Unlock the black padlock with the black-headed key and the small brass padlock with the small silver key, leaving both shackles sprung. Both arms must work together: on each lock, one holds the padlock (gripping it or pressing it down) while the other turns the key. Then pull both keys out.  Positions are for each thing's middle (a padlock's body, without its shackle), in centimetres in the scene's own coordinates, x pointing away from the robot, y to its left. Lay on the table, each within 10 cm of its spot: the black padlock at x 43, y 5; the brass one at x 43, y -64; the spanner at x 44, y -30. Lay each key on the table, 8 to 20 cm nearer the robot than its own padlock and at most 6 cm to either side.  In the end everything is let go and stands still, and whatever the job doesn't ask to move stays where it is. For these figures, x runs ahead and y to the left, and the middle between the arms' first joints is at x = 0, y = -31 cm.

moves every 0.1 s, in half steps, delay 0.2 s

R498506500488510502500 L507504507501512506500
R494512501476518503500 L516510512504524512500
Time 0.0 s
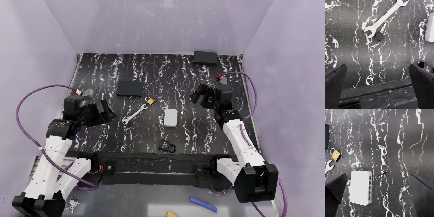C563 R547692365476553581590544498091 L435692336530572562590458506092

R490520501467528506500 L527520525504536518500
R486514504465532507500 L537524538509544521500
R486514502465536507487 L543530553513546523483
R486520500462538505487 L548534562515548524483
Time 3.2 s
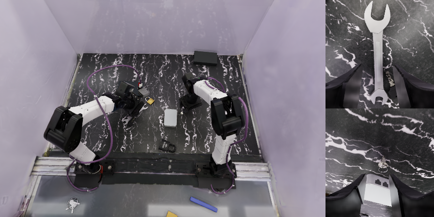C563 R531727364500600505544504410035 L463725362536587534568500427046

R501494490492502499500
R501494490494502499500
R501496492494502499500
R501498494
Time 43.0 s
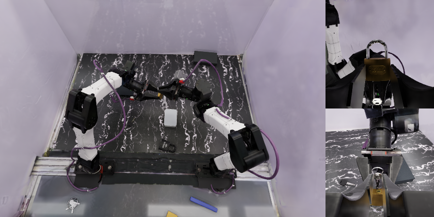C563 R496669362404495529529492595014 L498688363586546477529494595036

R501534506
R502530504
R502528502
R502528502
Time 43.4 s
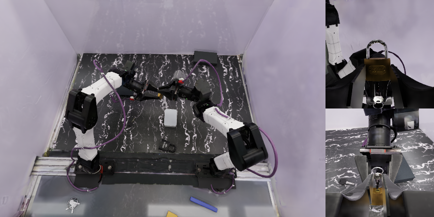C563 R496670363404495529529492595014 L498688363586546477529494595036

R502530502
R502530500
R502530500
R502528502
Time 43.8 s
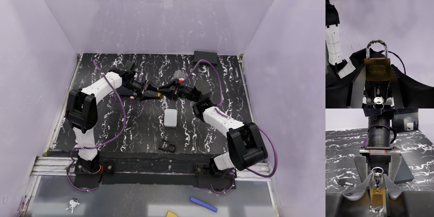C563 R495670363404495529529491595014 L498688363586546477529494595036

R502518502
R502510502
hold
L502496500
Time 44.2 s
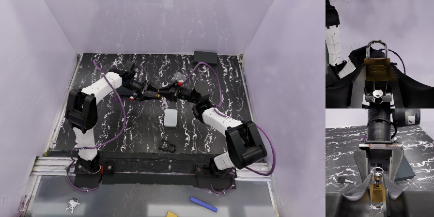C563 R496674363405496530530492595014 L498689363585547477529494595036

L502496500
L502496500
R502504502499500504490
R504506501499498506490 L502496500
R504512501497498506490
R504514499495498505490 L502496500
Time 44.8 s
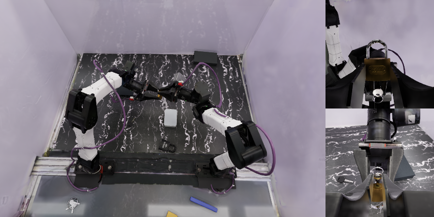C563 R496674363405495530530491595014 L498689363585547477529494595036

R503518496494498503490 L502496500
R503518496494498501490 L502496500
R503518496492498501490 L502496500
R504516498492496499490 L502496500
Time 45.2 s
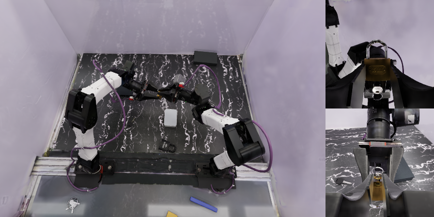C563 R496675363405492530530490595014 L497689364585547477529494596036

R504516498490496499490 L502496500
R504516498490496499490 L502496500
R504516498490498499490 L502496500
R504516498490498497490 L502496500
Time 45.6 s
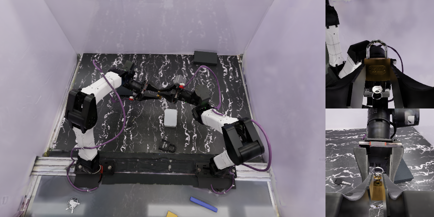C563 R496675363405491529530489595014 L497689363585547477529494596036

R502516498490498497490 L502496500
R502514498490498497490 L502496500
R502512498492498499490
R500508498
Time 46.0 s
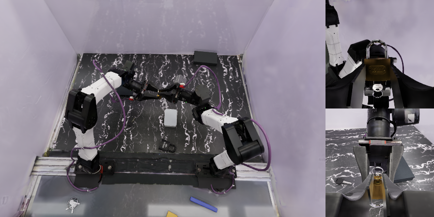C563 R496676363405491529530491595014 L498688363585547477529494596036

R500508498
R500508498
R500508498
R500506498
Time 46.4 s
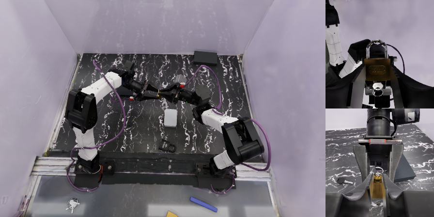C563 R496676363405492529530492595014 L498688363585547477529494596036

R500506498
R500506498
R500506498
R498506498
R500506498
R498506500502514498490
R498504500504526499490
R500504500508538499490
R502502504510546501490
R503502506510544499490
R503502506508542499490
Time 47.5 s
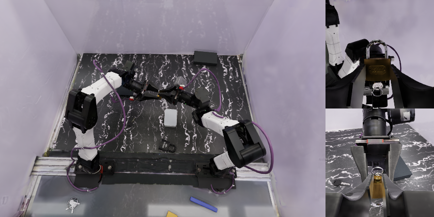C563 R497676363408491538539491592014 L498688363585547477529494596036

R503502506508540499490
R503502506508538499490
R503502506508538499490
R502504504508538497490
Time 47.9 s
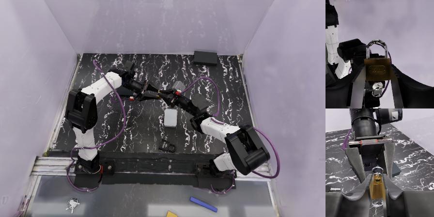C563 R496676363416489553554487583014 L498688363585547477529494596036

R504506503506538497490
R506506501506538497490
R506506501504530498490
R506506501502520498490
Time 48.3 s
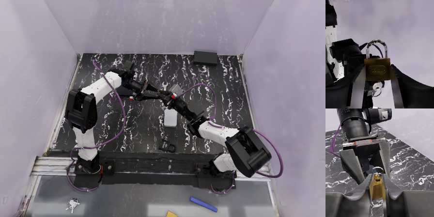C563 R496676363425487564566484574014 L497688364585547477528494596036

R506506501502512498490
R506506499500508498490
R506506499500508498490
R506506499500508498490
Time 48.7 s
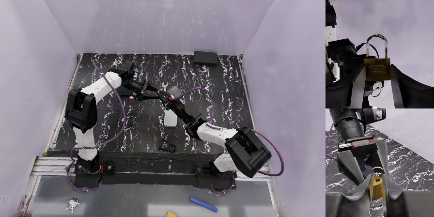C563 R496676363429486569571483569014 L497688364586547477528494596036

R504506499500506498490
R504506499
R504504499
R504502499
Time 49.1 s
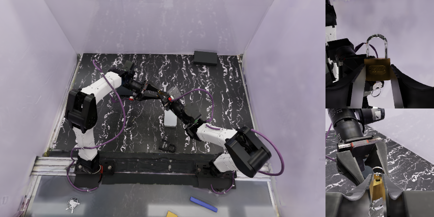C563 R496676363431485571572483567014 L498688363585547477529494596036

R502502502
hold
hold
hold
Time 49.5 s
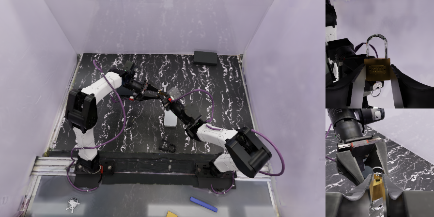C563 R496676363431485571573483566014 L498688363585547477529494596036

hold
R500502502498488498490
R499502504496474497490
R496502501492462497490
R494502501489456495490
R494504499487456496490
R494506499485456496490
R494508499486456498490 L498502498
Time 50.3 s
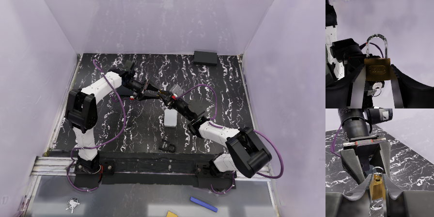C563 R497676363422487561562483576014 L498688364586546478529493595036

R494508499484456498490 L498502498
R494508499486458498490 L499502496
R496508497486462498490 L499502496
R501508494490468499490 L499504496
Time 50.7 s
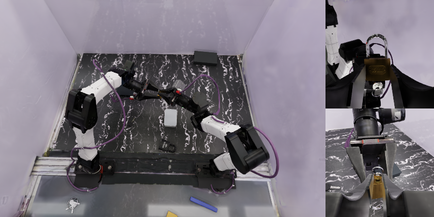C563 R496676363412490546547486587014 L498688364586546478529493596036

R505506491492476501490 L499502496
R503500492494482501490 L499502496
R501492496496488501490
R496482499496490501490
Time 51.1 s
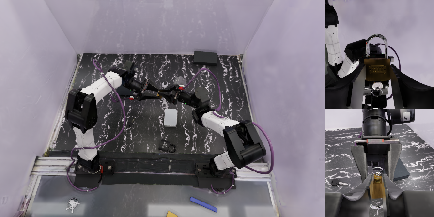C563 R497676363407491535536489593014 L498688364586547477529494596036

R494474499496492501490
R492466499498494502490
R490458499500494502490
R488450498502494504490
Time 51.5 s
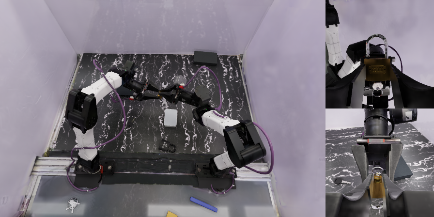C563 R497676363406493533534491594014 L498688363585547477529494596036

R488442500504494503490
R490444499507496505490
R492448499509496507490 L500506502
R492450497511496507490 L500506502
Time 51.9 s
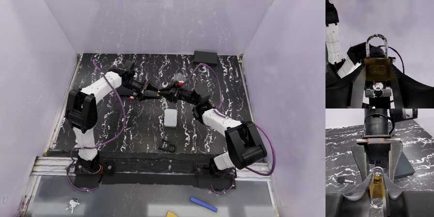C563 R496675363406496533533495594014 L498687363586545477529494596036

R492452499513496508490 L500508502
R494450499513496508490 L500508502
R494452499513496508490 L500508502
R492452497513496508490 L500508502
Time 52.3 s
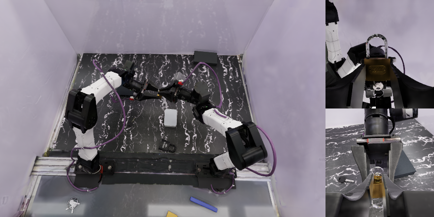C563 R496675363406497533533496594014 L498687363586545477529494596036

R494452497513496508490 L500508502
R494454497513496506490 L500508502
R494458497515496506490 L500510502
R496460499515498506490 L500512502
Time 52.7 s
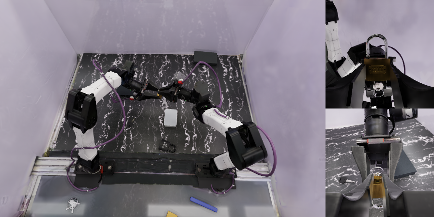C563 R496674364406497533533497594014 L498687363587544476529494596036

R496462499515498506490 L500512500503500506490
R498466498513500506490 L500514500503500506490
R498468498513500506490 L500514500503500506490
R502488498506500503490 L500510500
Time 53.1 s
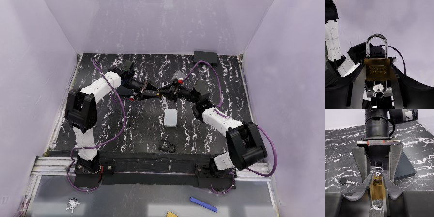C563 R495672364405496532532496595014 L498686363587544476529494595036

R506518501 L496508502
R507534505491502495490 L493504505
R507536505489502493490 L494502503
R505536505489502493490 L496502501
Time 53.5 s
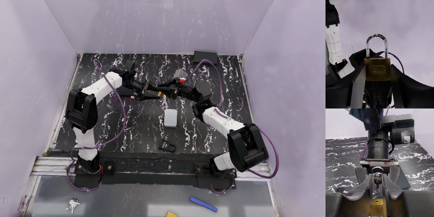C563 R494665363405488530531488594014 L499688363586546477530492595036

R504536503489502493490
R502534502491502495490
R502530502491500495490
R500520502496500497490
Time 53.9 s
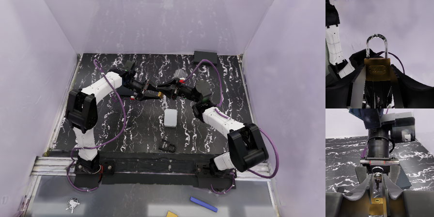C563 R494666363405490530531490595014 L499688363586546477530492595036

R500508502
hold
R500496500
R500496500
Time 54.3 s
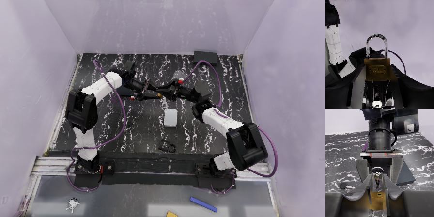C563 R495669363405493530531493595014 L499688363586546477530492595036

R500496500
R500496500
R500496500
R500496500
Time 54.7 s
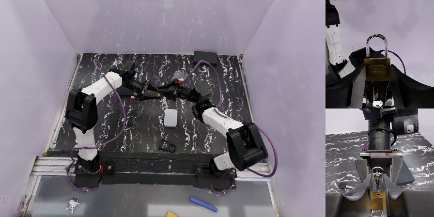C563 R495669363405493530531492595014 L498688363586546477530493595036

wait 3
R500496500
hold
R510498497499500490490 L495506505506502511490
R519502493495500480490 L487514508511502523490
R537510491490498467490 L482522514519504536490
R551506489491498459490 L477528523526504545490
R561516488488496451490 L475532525531506550490
R566540481483496448490 L473540524531506554490
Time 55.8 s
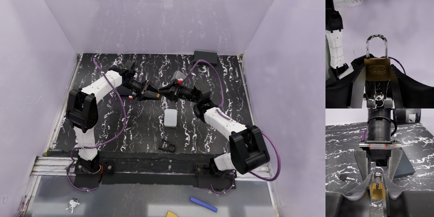C563 R497671362405502531531492595014 L497689363581553477532494595036

R571566475479494444490 L472546520532508556490
R579582472474496443490 L474548519532508558490
R559562470480494458490 L482538514524508545490
R559560472483494460490 L486536514524508543490
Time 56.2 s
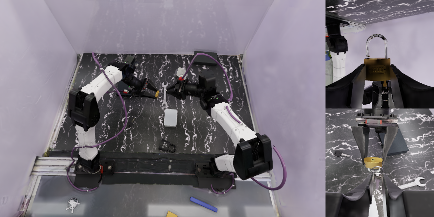C563 R507675363408525531529489595014 L493693367568572483535489593036

R562566478483496460490 L486536516526508543490
R556556485485498464490 L486530518525506539490
R563558488485500462490 L489530522527506541490
R565560486487498459490 L487530524528506543490
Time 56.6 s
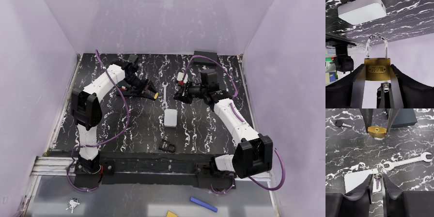C563 R515683360414544527526491596014 L490699368553584487540489591036

R559550488487498465490 L487526526525506539490
R563556488487498463490 L487530526528506543490
R567560487487498461490 L484532528528506545490
R561552488489498463490 L483526526527506541490
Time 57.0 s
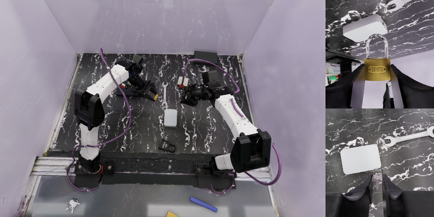C563 R524692359423559524524492597014 L489703369539592493544488589036

R565554489489498461490 L486526528530506543490
R567556491489498459490 L484528530530506546490
R559548492489500465490 L486522530529506541490
R563552492487500461490 L486524532530506544490
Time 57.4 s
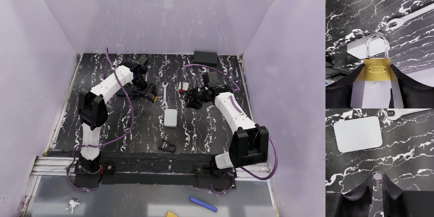C563 R532702358435573520522493597014 L488707370524597499548489587036

R567556491486500457490 L484526530532504546490
R557548491487500463490 L484518532529504541490
R561554488485500460490 L486522532532504544490
R565558488484500456490 L485522536534504548490
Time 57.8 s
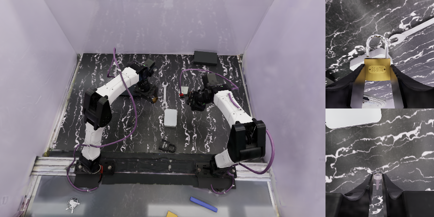C563 R540710358449584517520493598014 L487712371508599507554490584036

R569564485481500450490 L483526539537504554490
R568568481479500446490 L485528538540504557490
R562560478477500445490 L483526537540504557490
R555552475478500442490 L481522539542504559490
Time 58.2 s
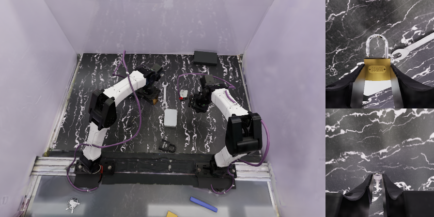C563 R548719359466593513520494598014 L487718373490598515559493581036

R547540476479498448490 L479518539544504559490
R544528478484500456490 L479514539546504561490
R548516478488502469490 L479510537544504557490
R548510480491504481490 L479506537543504555490
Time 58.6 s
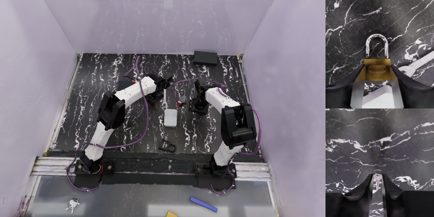C563 R555728358489599505517497599014 L487725374470592527563498577036

R545510476492502487490 L481498537538504541490
R541514474491502491490 L480492535532502530490
R539514477491502495490 L484490530525502519490
R527510478492500497490 L487490528522502515490
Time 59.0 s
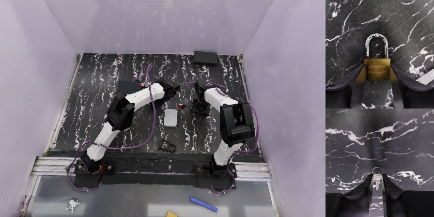C563 R560729357498600504517497598014 L486731375455581536565503576036

R522508483494498497490 L487490526520502516490
R518506484 L487490524518502516490
R522508481494500497490 L487490522518502516490
R524508481 L487490522518502516490
